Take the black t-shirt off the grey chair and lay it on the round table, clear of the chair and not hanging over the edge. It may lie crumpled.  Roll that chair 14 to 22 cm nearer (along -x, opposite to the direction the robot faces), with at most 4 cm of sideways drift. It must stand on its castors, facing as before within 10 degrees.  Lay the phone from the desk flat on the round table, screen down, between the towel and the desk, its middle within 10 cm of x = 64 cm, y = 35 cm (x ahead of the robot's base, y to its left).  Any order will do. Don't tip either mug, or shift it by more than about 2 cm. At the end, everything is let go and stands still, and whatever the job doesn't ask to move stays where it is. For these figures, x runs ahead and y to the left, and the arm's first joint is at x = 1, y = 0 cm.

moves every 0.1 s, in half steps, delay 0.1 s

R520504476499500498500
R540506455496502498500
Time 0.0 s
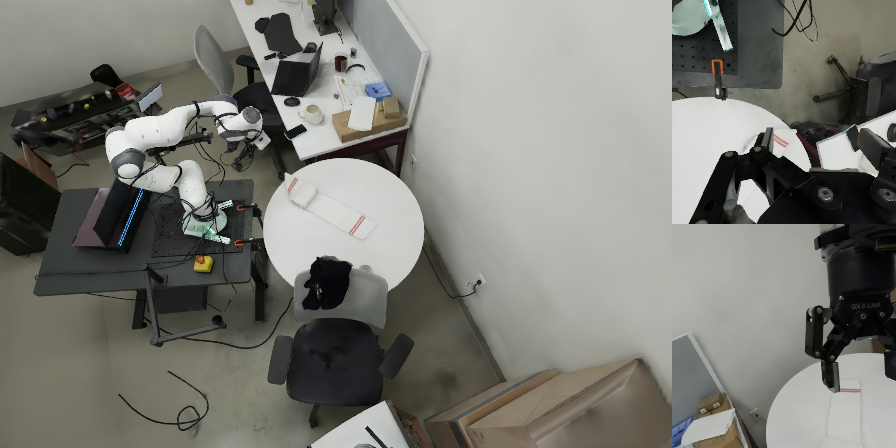C563 R399871536477593527490470595088e306790468

R559510434495502496500
R554510441
R560512439495500496500
R565512435493498497500
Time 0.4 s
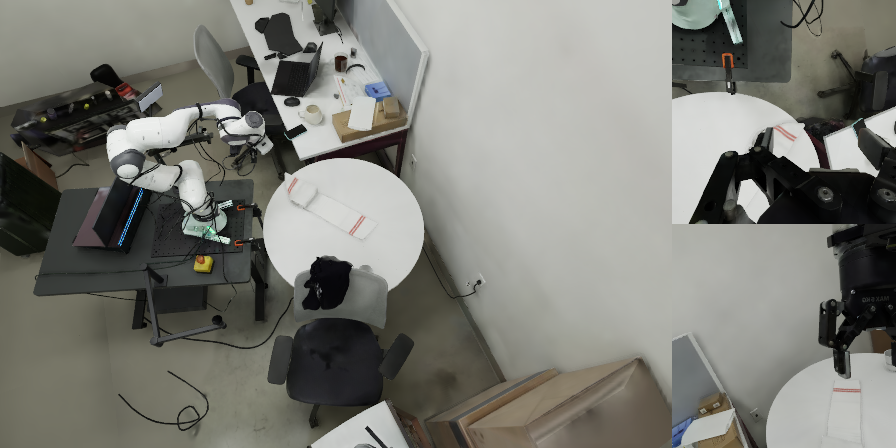C563 R404872529479594526492471595088e307790469

R573512427492498496500
R562506442493498497500
R565506440493498497500
R570506436493498497500
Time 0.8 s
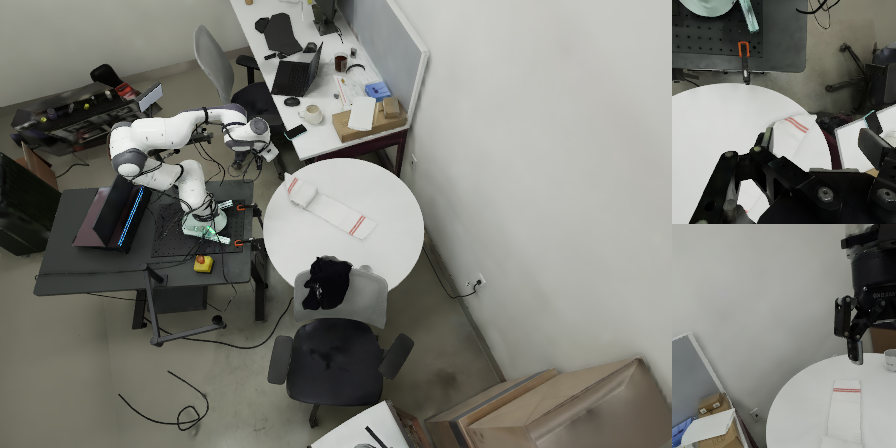C563 R412874520481595524492474596088e311788471

R578508426493498497500
R564506441
R566506437494498499500
R569506435493498497500
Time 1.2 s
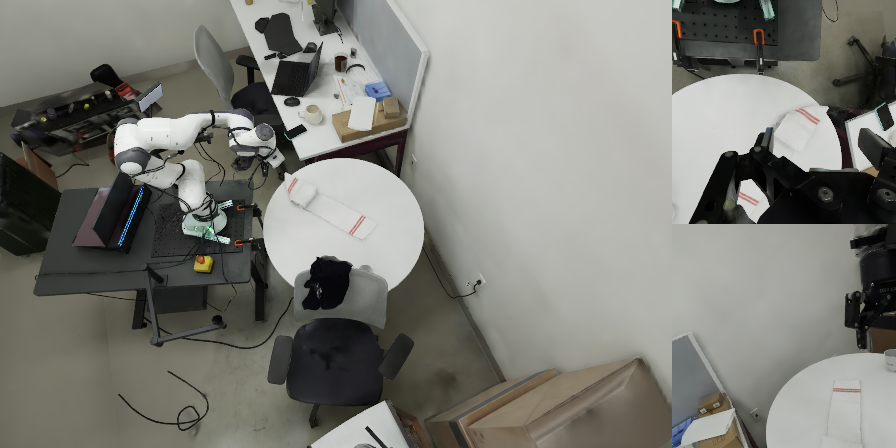C563 R419875512483596522492476597088e315786472

R577508425492498496500
R564506438493498497500
R566506437493498497500
R570508432492498499500
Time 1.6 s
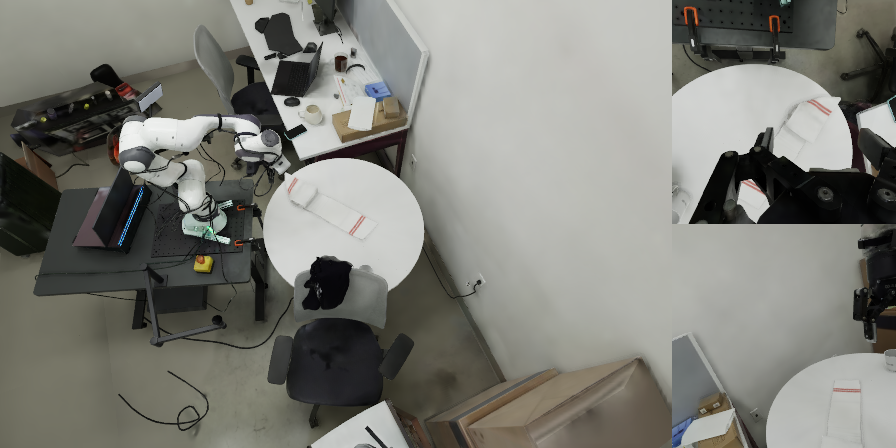C563 R426876503485597520493478597088e320784473

R578508423492498499500
R564506438494498499500
R566508434494498499500
R571508431493498497500
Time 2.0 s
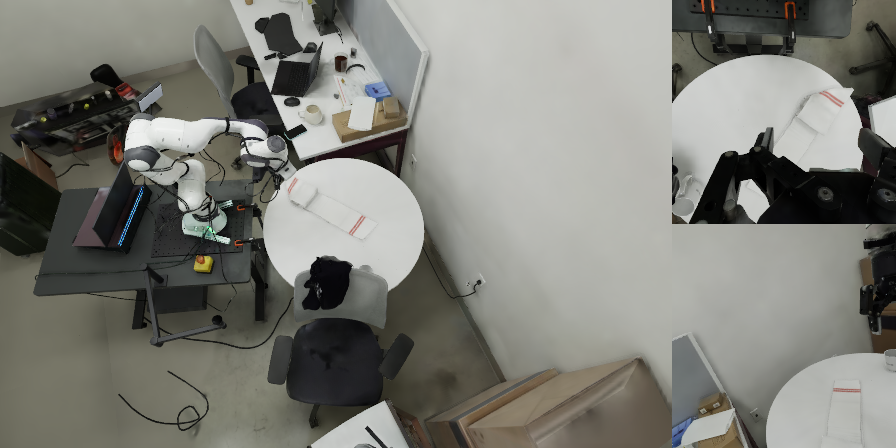C563 R434877495487597518493481598088e326783474

R577510422491498497500
R565508435492498499500
R565508433493498500500
R570510429493498497500
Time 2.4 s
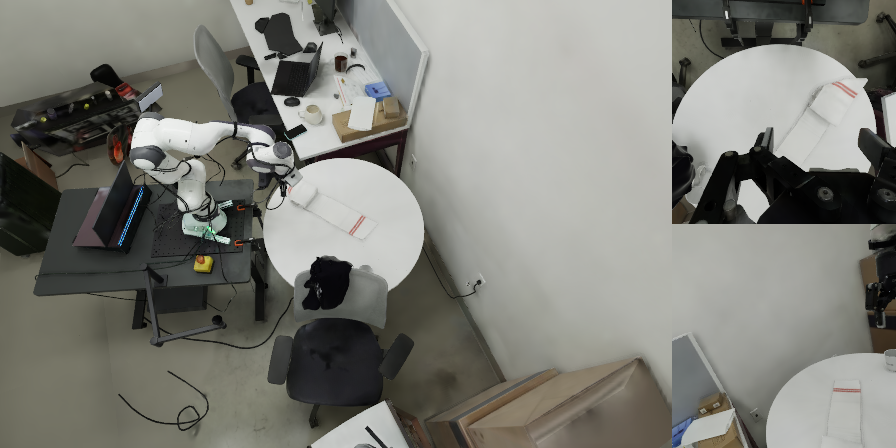C563 R443879486489598515494484599088e334782474

R578510419493498497500
R563508434493498497500
R566508430492498499500
R569510428492498499500
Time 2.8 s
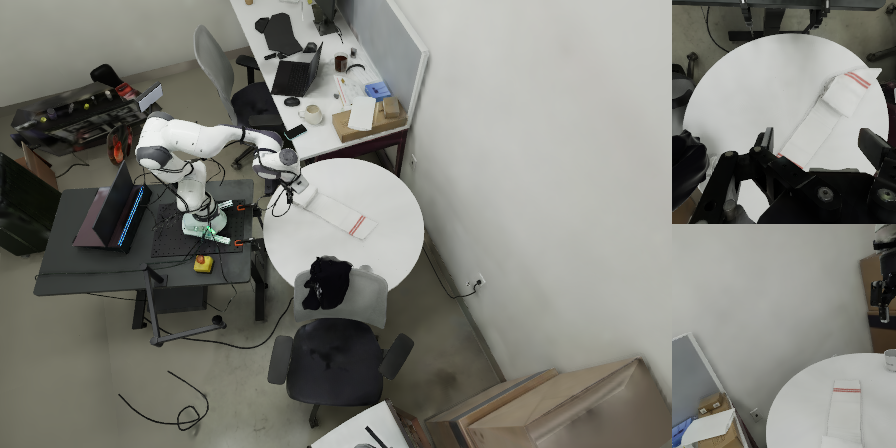C563 R450880477491599514495486599088e341781474

R578510419491498497500
R565508433493498497500
R566510430493498497500
R571510426492498499500
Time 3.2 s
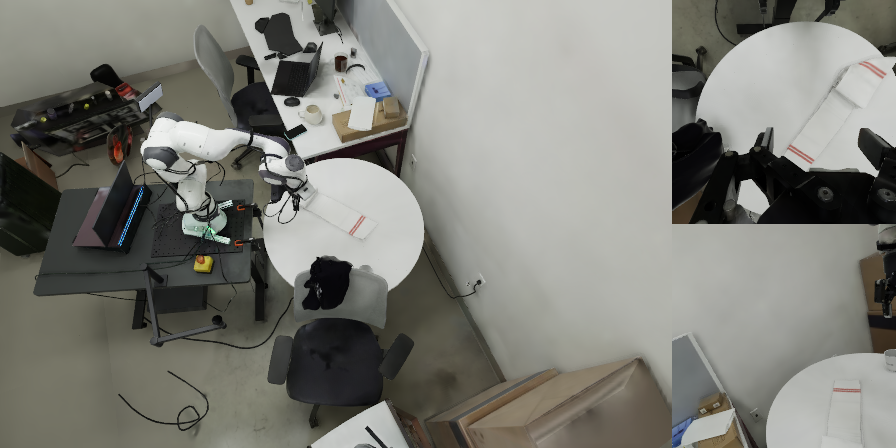C563 R457881469493599511495488599088e347781474

R576510417492498499500
R564508431492498499500
R567510429492498499500
R569510425492498499500
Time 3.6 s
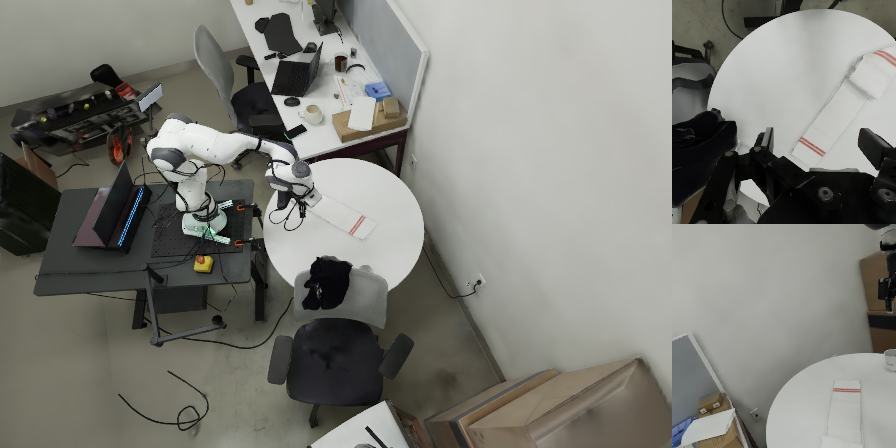C563 R466882460495599509496491600088e355782473

R576510417491498497500
R563508429493498497500
R566510427492498499500
R571512424492498499500
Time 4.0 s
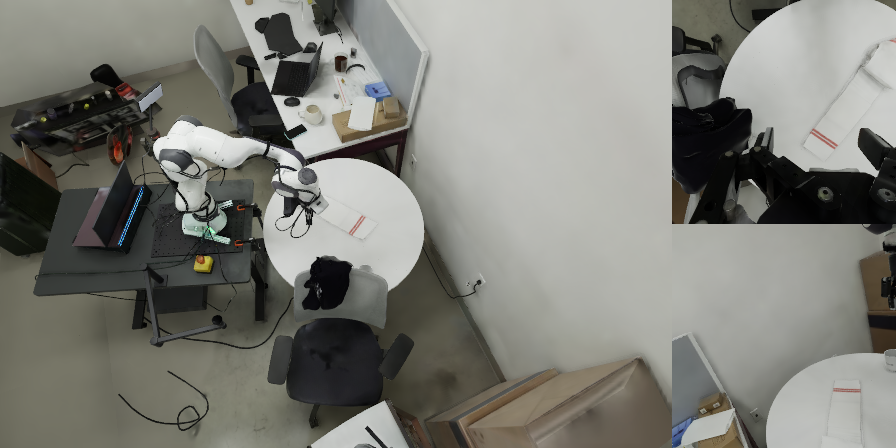C563 R473883452496600507497493600088e362783472

R578510416491498497500
R564510428492498499500
R565512425492498499500
R568514423494498499500
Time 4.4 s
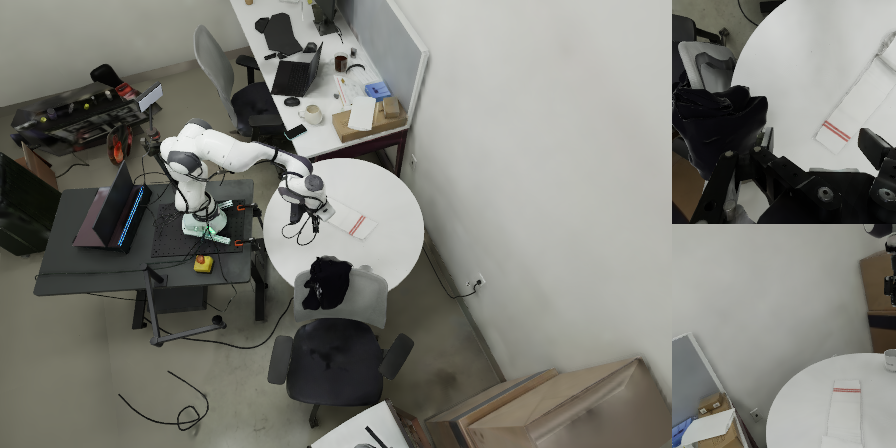C563 R480885443498600504498496600088e370786471

R576514413493498497500
R563512429494498499500
R564516428
R568518426497496500500
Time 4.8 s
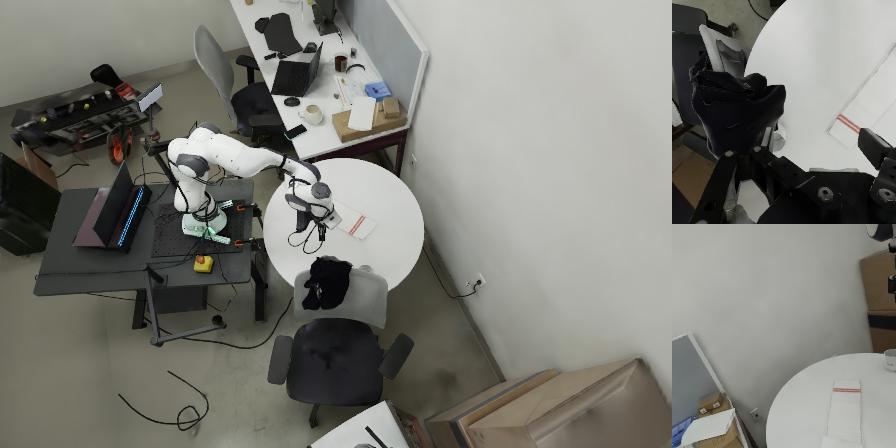C563 R487886434499600501499499600088e378789469

R572518418499496498500
R561514433
R560518432
R561520430
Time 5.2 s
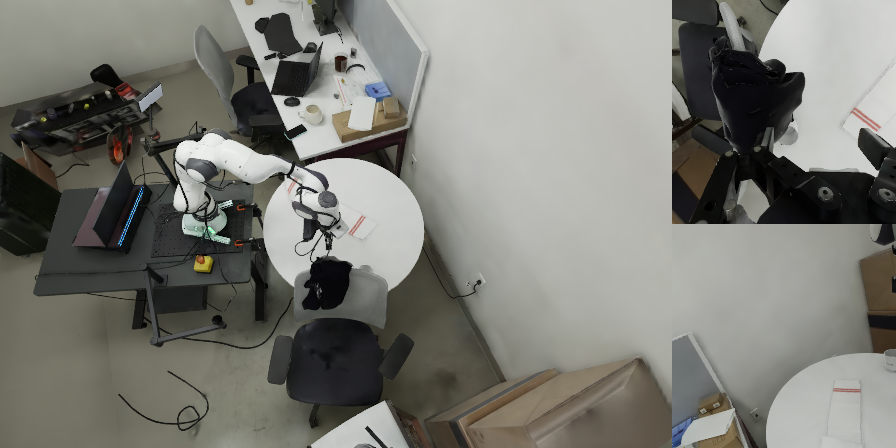C563 R494889424500600499498501600088e385793467

R562520425501498502500
R553518436
R549518441
R544514452
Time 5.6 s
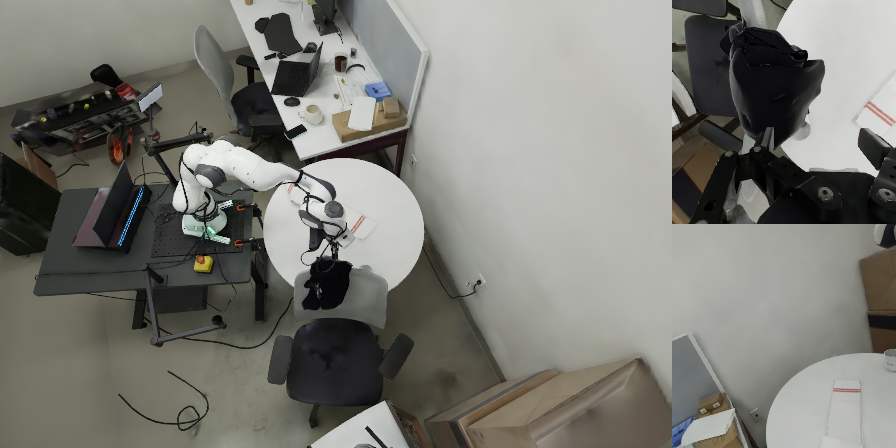C563 R501892414500600498498502600088e393799463

R540510455
R536508460
R532506465
R528506471
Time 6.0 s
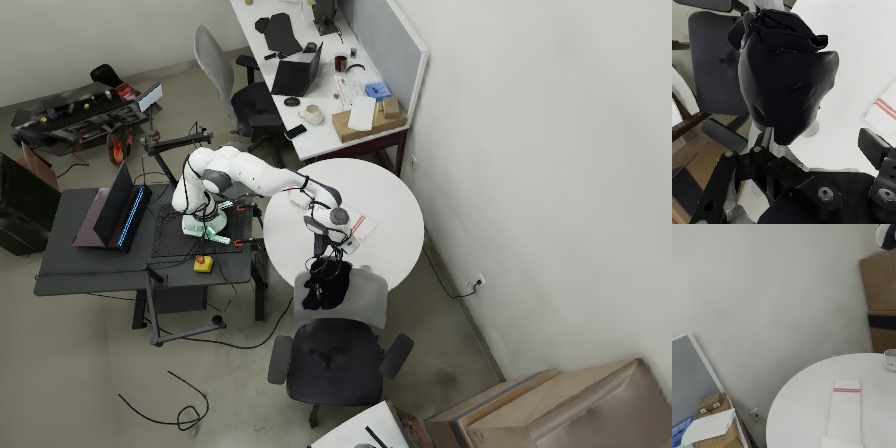C563 R505894409500600498498502600088e398804461

R525504473
R523504477
R521504478
R521504478
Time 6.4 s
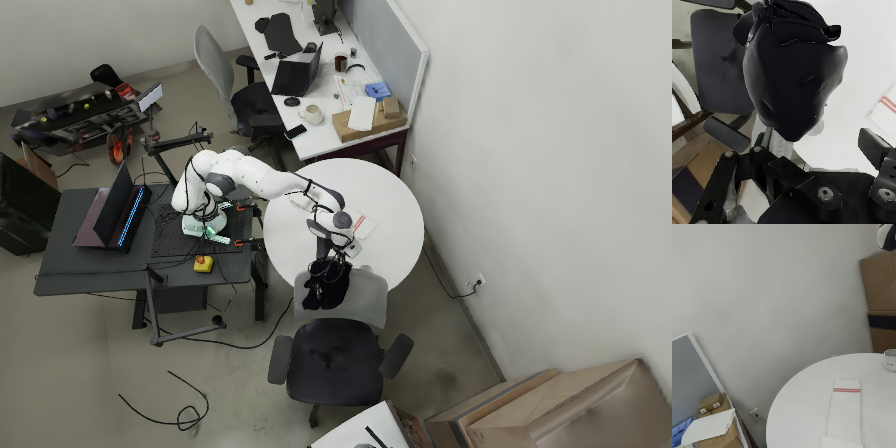C563 R507895406500600498498502600088e401807459

R517502483
R514500488
R510498490
R508498494
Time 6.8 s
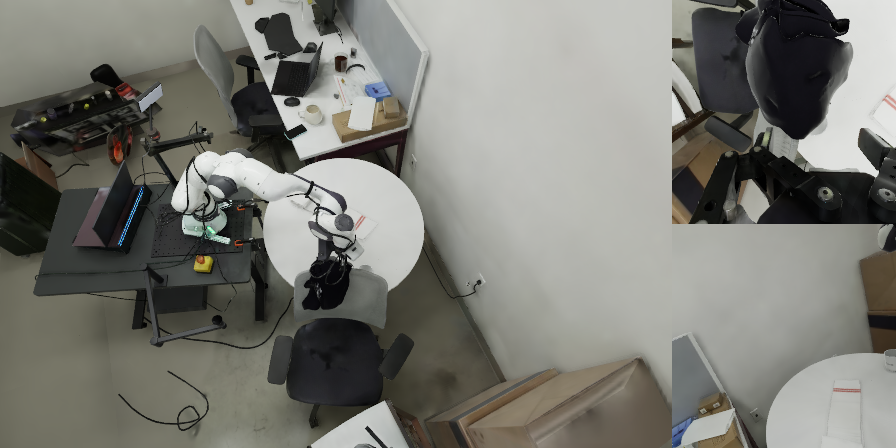C563 R509896405500600498498502600088e402809458

R508498494
R507498495
R505498494
R505500494
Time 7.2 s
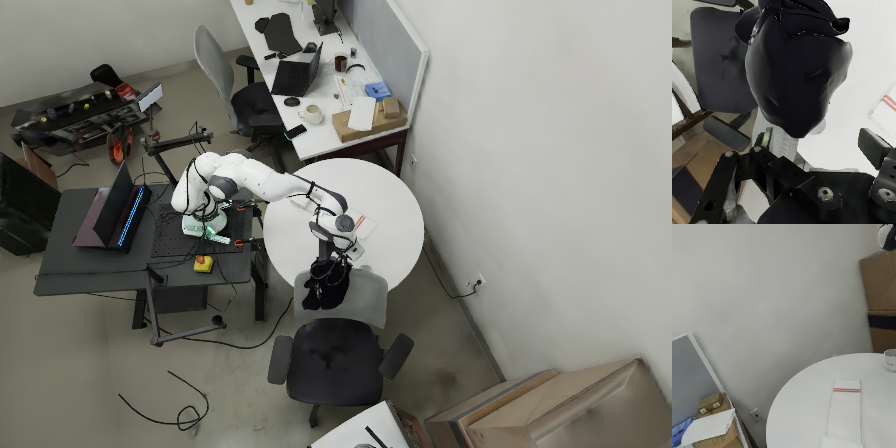C563 R509895404500600499498501600088e403810458

R503500498
hold
hold
hold
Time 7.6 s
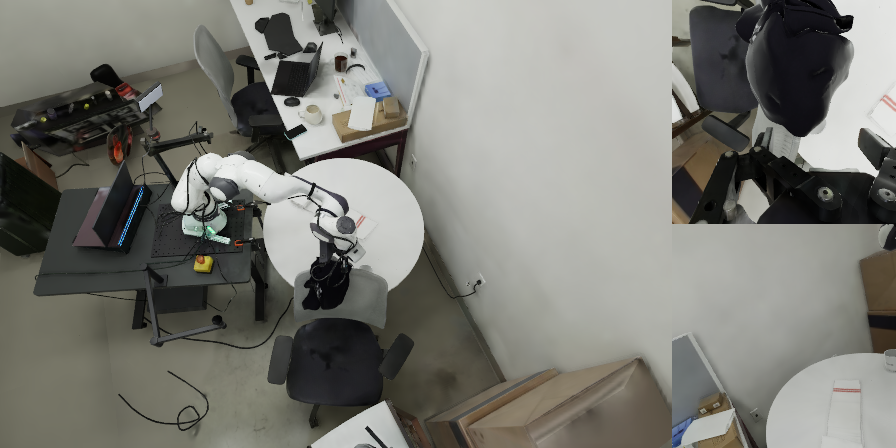C563 R510896403499600500497500600088e403811457

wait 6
R490526492500506500500
R481554484500512500500
R477570477500516500500
R483588475498516497500
R487596478498516497500
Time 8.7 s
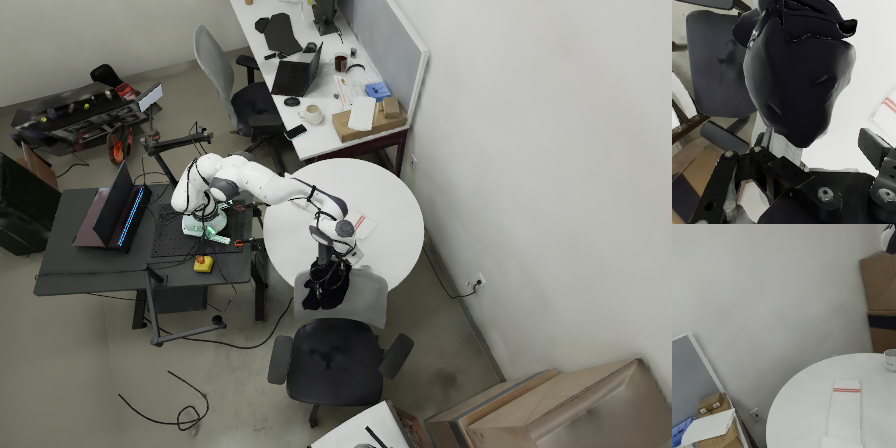C563 R507903402498600501500499600088e404812456

R494592485498512497500
R498584490498510497500
R501562492497508495500
R501542492497506495500
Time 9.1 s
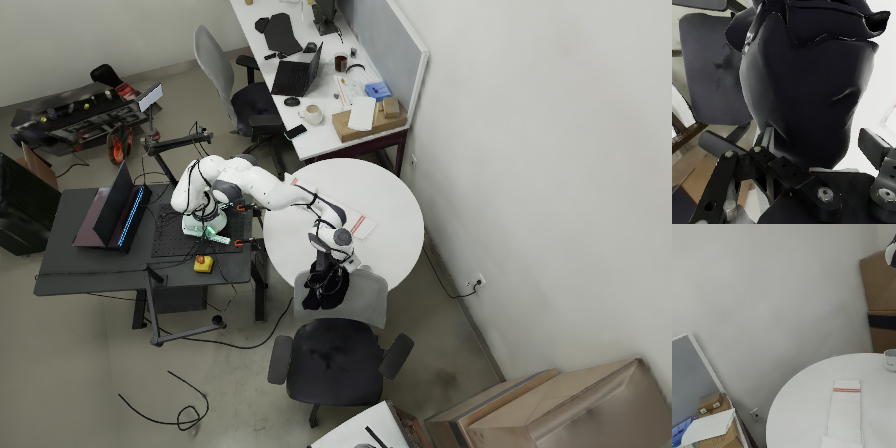C563 R506914401498600501503499600088e405814456

R503522493497506495500
R504512495498506497500
R504508495498506497460
R504508495498506497460
